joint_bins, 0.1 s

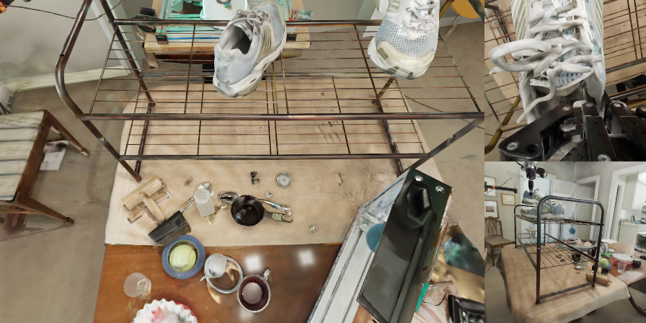R joints 29 -5 11 -110 0 104 -123, 404 339 485, -1 -3 -100, -29 -96 3, 9. Camera 908 65 739, -45 0 -89, 0 100 0

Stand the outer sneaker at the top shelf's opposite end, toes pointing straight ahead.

129 130 129 125 128 133 121 1
